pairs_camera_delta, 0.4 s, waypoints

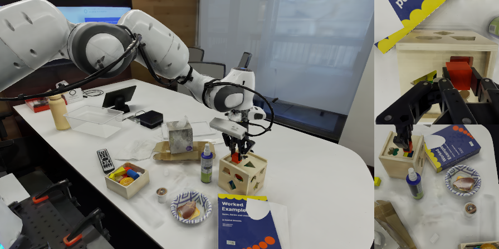R 196 125 872, 4 90 44, -69 -29 66, 30. Camera 669, -1 -90 -44

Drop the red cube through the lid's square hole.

position x=-6 y=+2 z=+6 rotation rx=+0.4 ry=+0.4 rz=+1.6 grip=-30
